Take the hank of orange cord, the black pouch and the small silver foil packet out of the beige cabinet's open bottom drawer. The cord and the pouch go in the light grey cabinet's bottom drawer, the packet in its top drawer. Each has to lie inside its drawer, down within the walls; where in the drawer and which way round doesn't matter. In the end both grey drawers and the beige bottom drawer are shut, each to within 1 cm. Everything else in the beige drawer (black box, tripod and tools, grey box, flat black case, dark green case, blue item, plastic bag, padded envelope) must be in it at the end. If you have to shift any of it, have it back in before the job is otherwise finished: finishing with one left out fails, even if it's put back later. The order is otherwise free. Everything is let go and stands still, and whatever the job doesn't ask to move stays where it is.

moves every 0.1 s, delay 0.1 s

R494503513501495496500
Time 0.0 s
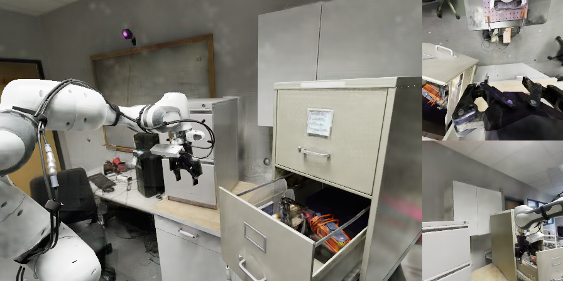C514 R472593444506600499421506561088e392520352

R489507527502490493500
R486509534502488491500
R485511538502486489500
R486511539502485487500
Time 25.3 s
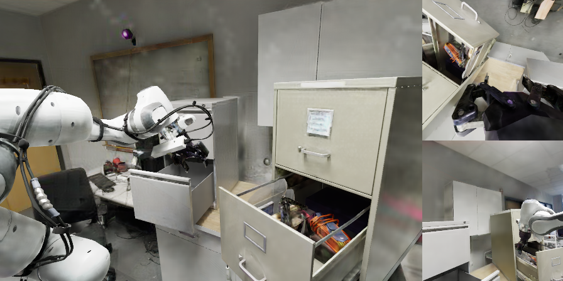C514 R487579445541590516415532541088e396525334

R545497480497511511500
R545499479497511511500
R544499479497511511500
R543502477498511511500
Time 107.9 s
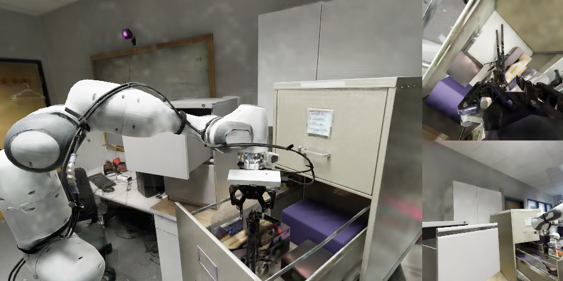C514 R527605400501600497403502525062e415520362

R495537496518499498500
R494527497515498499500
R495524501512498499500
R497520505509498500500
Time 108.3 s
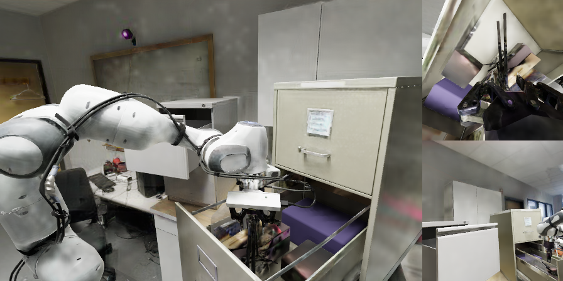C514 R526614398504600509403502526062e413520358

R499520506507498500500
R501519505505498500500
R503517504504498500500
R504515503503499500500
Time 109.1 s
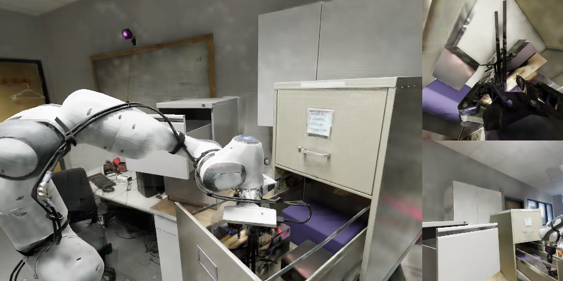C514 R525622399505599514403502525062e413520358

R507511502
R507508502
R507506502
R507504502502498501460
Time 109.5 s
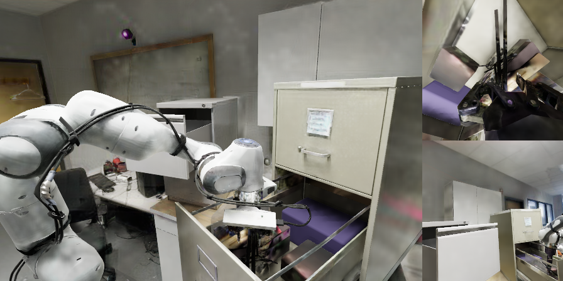C514 R525624399505599514403502525062e413520358

R507504501502498501460
R507504501501499501460
R507503501500499500460
R505501502500499500460
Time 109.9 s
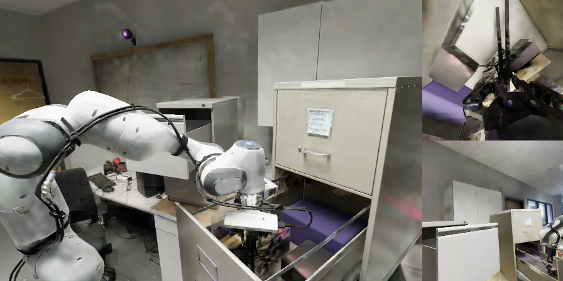C514 R525625399505599515403501524034e414520359

R504500502500499500467
R503500501500500500467
R502500501499500500467
hold
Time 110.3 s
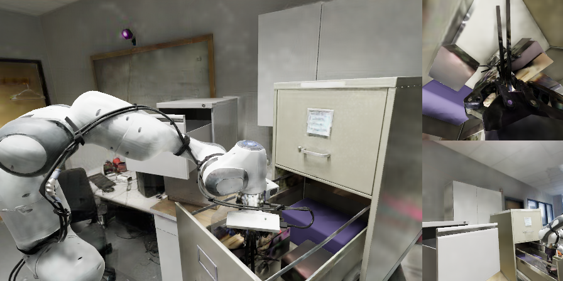C514 R526625400505599515403501524034e415520360

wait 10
R499500499
R499500499
R499500499
hold
hold
hold
hold
hold
hold
R499500499
R499500499
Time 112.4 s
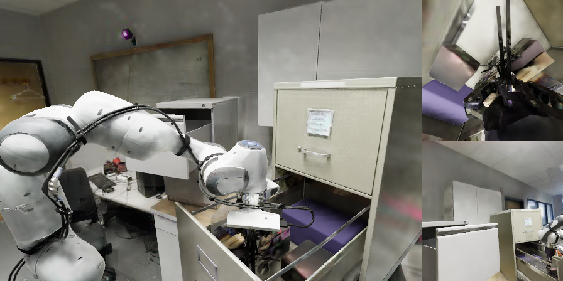C514 R527625400505599514403501524034e415520361

R499500499
R499499499
R499499499
R499499499
R499499499
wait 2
R499492499
R499484499
R506480505
R514477512
R526480522
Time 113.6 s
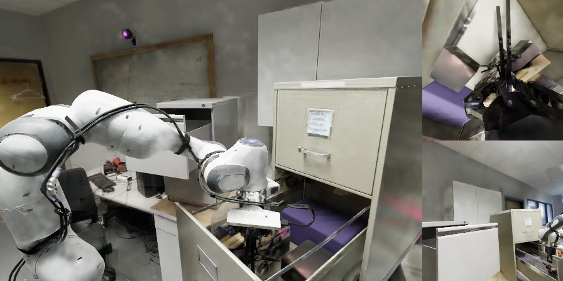C514 R527621399504599513403500524034e416520362

R536486530
R536493532
R539498534
R539500532
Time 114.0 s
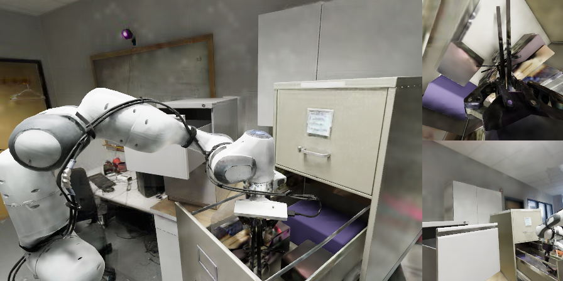C514 R534619404504599514403500526034e420521368

R533499527
R530499524501498499490
R527499522502498499490
R526498520503498498490
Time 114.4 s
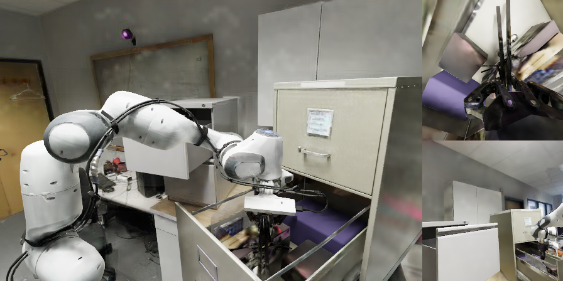C514 R540621409503599513403500526034e425524377

R522498516503498498490
R517500513503498498490
R513502511503498498490
R511503511503497498490
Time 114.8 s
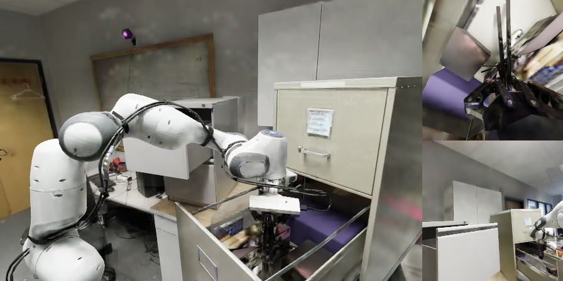C514 R543622410503599512403500526034e428525381

R510501510504498498490
R510502510504498498490
R511503510504498498490
R511504510503498497490
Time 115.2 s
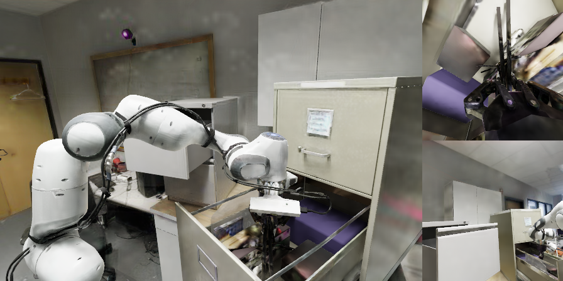C514 R543624410502599512403499525033e429526382

R511503510503498497490
R510503510503498497490
R510503510503498497522
R510502510503499497522
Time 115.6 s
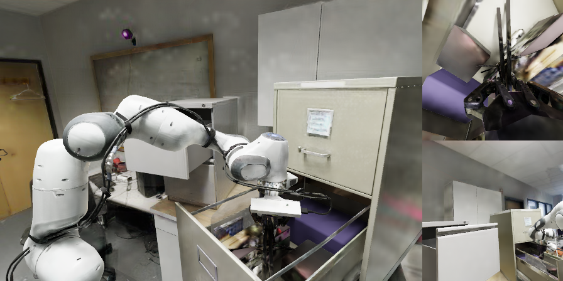C514 R543624410502599512403499525037e429526382

R510502510503499497522
R510502510503499497515
R510501508503499497506
R508501505
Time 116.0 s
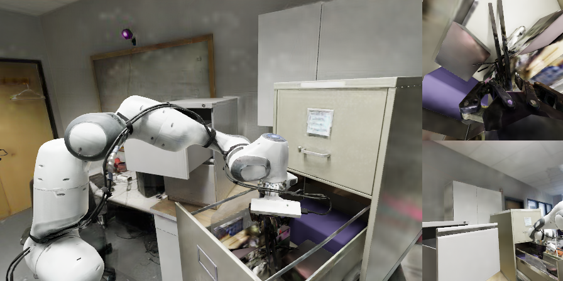C514 R545625412503599515403499525055e430526382

R506500502
R503499500
hold
hold
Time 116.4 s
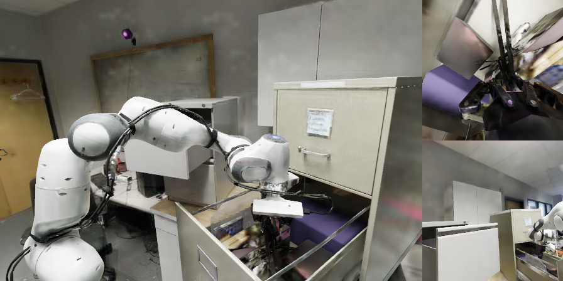C514 R546625413505599515403501524055e430527383

hold
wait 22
R498486498
R498471495
R494461488498506501500
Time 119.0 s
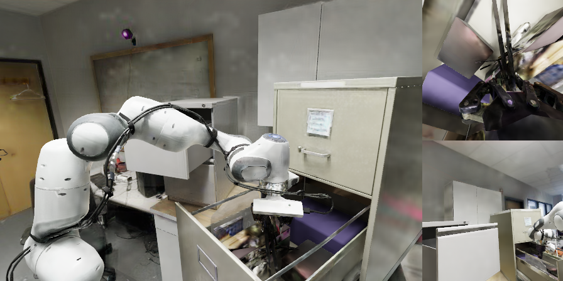C514 R546621413505598517403501525055e429525381

R489455480496512502500
R485465474494519504490
R482477471494523504490
R481489471493526505487
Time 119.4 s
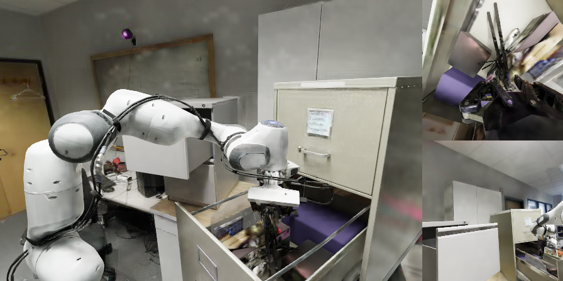C514 R544611408506599514408500538045e425523375

R478498472493527505500
R476503472492528505491
R475504472492528505495
R474508472493526505493
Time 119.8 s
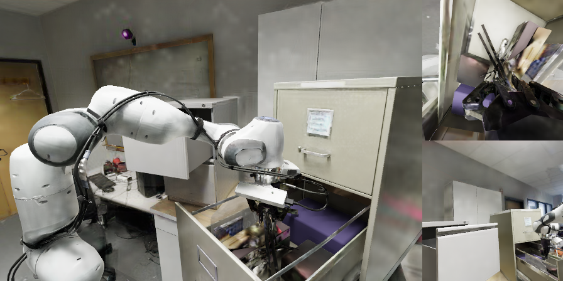C514 R538611400505600507422499562035e421521369

R476509474494522504500
R478510477495519503500
R483508482496513503500
R487508485496510502500
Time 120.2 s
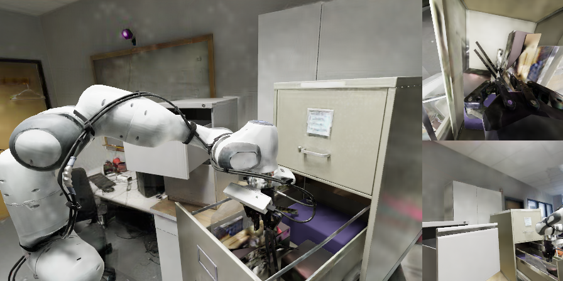C514 R531614395502600504436498577032e417521364

R490508486496508501500
R492508486496507501500
R493508487496506501500
R494507488497505500500
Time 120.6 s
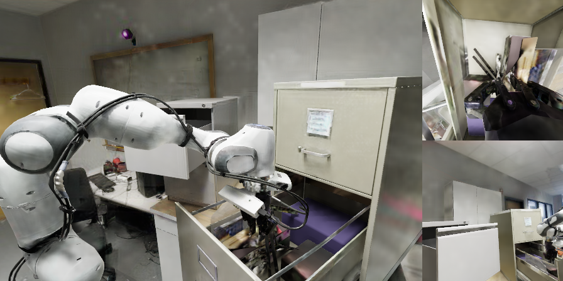C514 R528616393500600503440498580032e416520362

R495507488497505500500
R496507488497505499500
R498506490497505499500
R500504492497504499500
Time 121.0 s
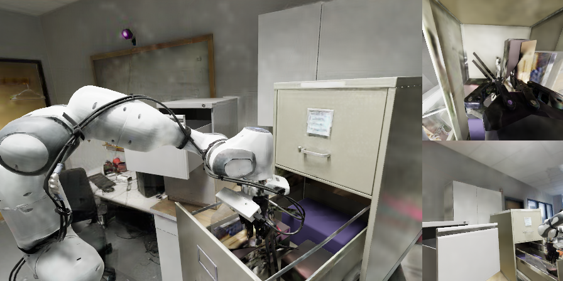C514 R526617392499600502443498582032e415520361

R502503493497502498500
R504502494497502498500
R504502494497502498500
R504502494497502498500
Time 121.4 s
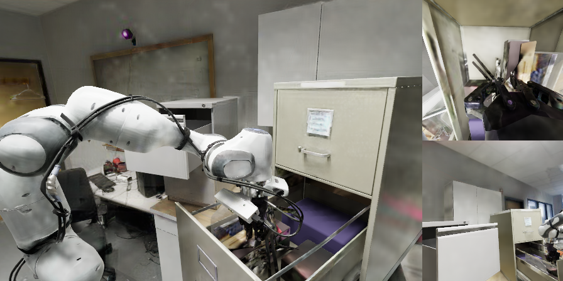C514 R526618391500600501444499583032e415520360

R503502495497501499500
R502501497
R502500499
R501500500
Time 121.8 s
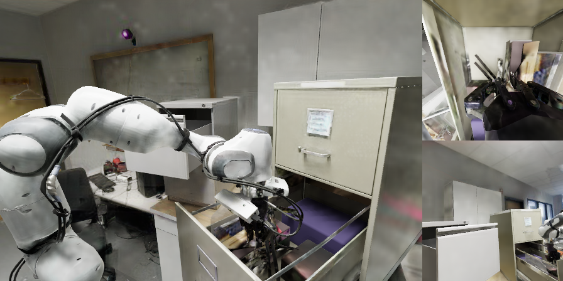C514 R526618390500600499444501583032e415520360

hold
hold
R500514498506500504500
R499529495512501508500
R498542494516501511500
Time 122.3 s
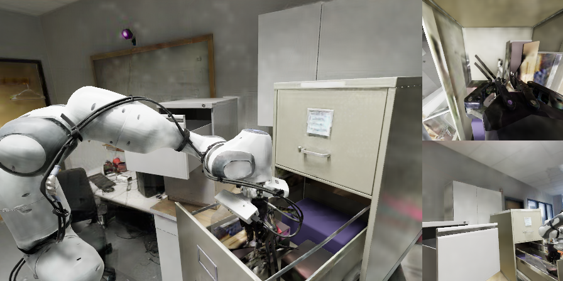C514 R525621389496600506446493584032e417521362

R500550494516500511500
R503546496513499509500
R505540499509499506500
R506535502507499504500
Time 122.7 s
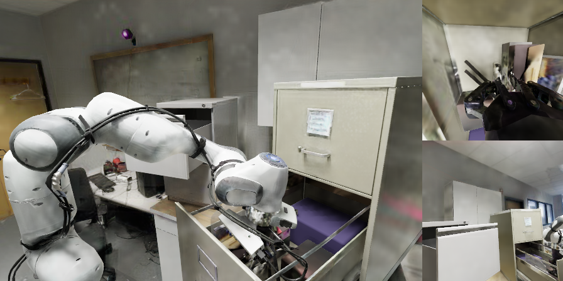C514 R523633388487597519448477583032e422522367

R506527503506499503500
R507522502505499502500
R507517501505499501500
R508515501505498501500
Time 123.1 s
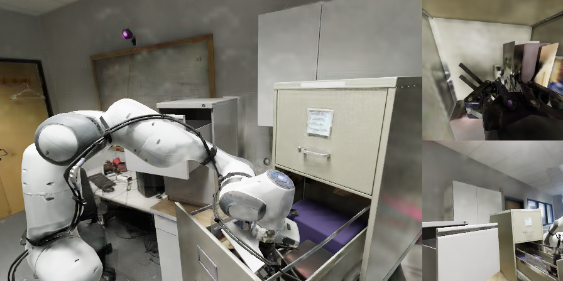C514 R523641388484596523449472582032e427524373

R508513501504498501500
R508512502504499500500
R508509503503499500500
R508508503503499500500
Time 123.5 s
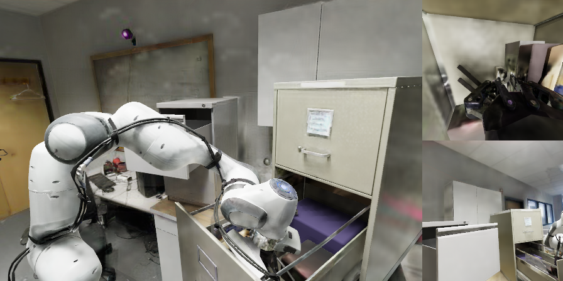C514 R523644388483595524450470581032e429525375

R509509503503499500500
R509508503503499500500
R508509503
R507511502
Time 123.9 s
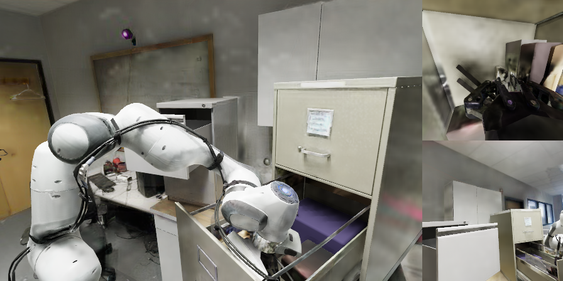C514 R523645388483595526450469581032e430525376

R507511502
R507511502
R506511502501498500468
R506511501501498500468
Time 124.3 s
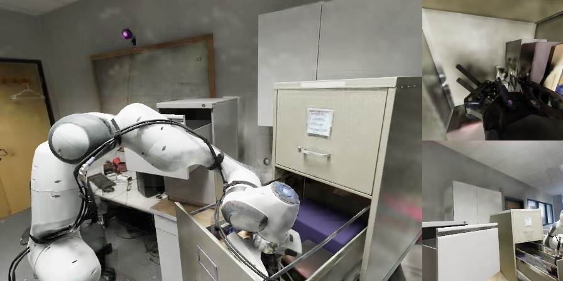C514 R524645388484595527450468580030e430525376

R506511500500498500471
R506509501501499500480
R506508500500499500484
R505507500500499500485
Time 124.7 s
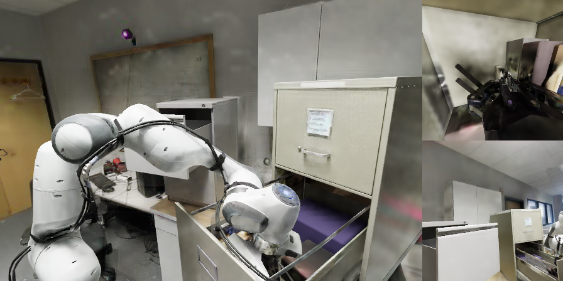C514 R524646388483595527449468580017e431525377

R505506500500499500485
R505506500
R505506500
R505506500
R505506500
R505506500
R505506500
R504506500
R504506500
R504506500
R504506500
R504506500
R504506500
R500500497
R496494494499499499490
R490487490497499498490
R485480486496500497490
R480470486495501495490
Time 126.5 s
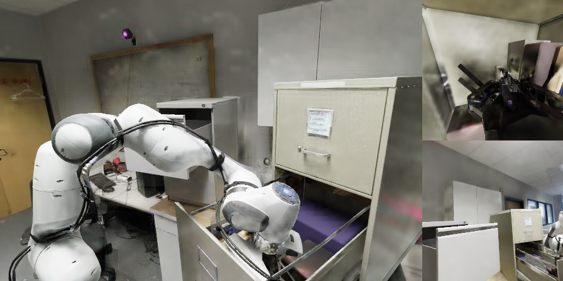C514 R523644384484597520448474581016e427524373

R475462488496501494490
R477446494496501492490
R479434499496501491490
R485423505495501491490
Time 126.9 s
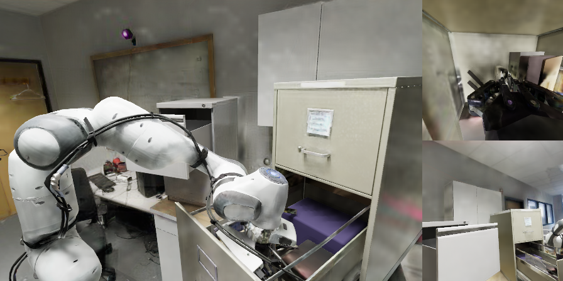C514 R520631381491599510446486583016e417521361

R486416508495501492490
R488414507495501494490
R493413504495501496490
R496414503495501498490
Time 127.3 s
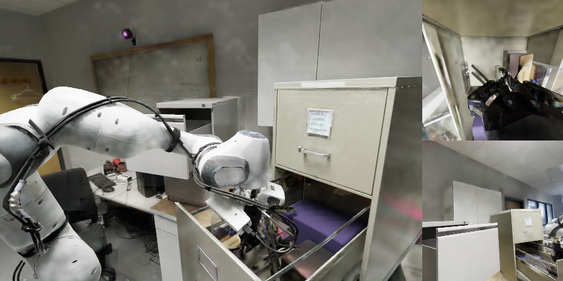C514 R519610385498600506445494583016e407520352

R499416503494501499490
R500422502494501499490
R501428502494501499490
R499451499495501500490
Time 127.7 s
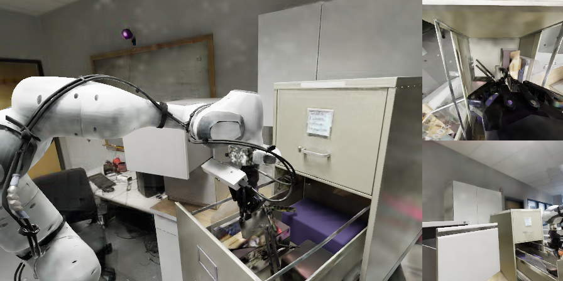C514 R519585387502600502445499583016e404520350

R499471497496502501490
R498487495497502502490
R498494494497501503490
R497495494497501503490
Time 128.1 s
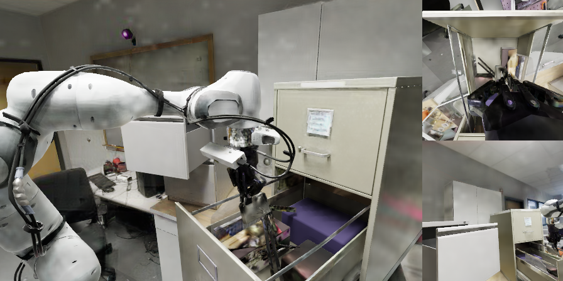C514 R520581388503600502445500584016e404520350

R498495494497501502490
R499495496
R499496497
R499498499
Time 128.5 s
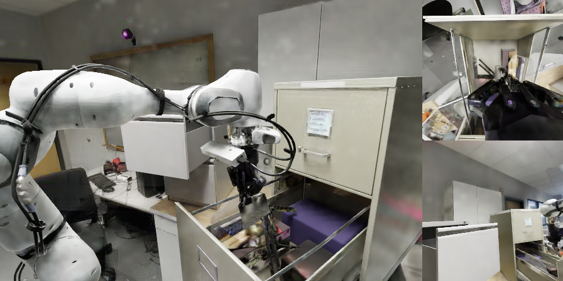C514 R519580386501600499446501584016e405520351

hold
hold
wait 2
R497492512502503501490
R494483524504505501490
